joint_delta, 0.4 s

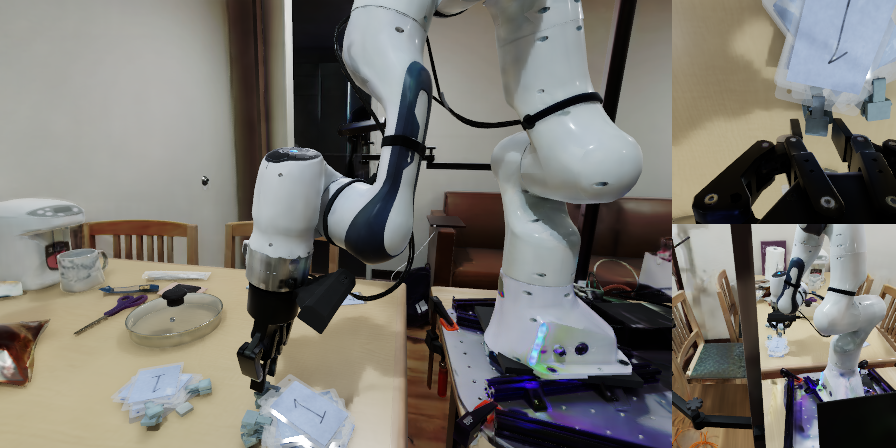R joints 14 16 4 -147 -37 170 63, 438 173 67, 17 -4 -98, 14 99 -1, 33. Camera 257 609 417, 16 -96 -23, -99 -16 1

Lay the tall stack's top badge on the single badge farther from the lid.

R506508494506494500504499
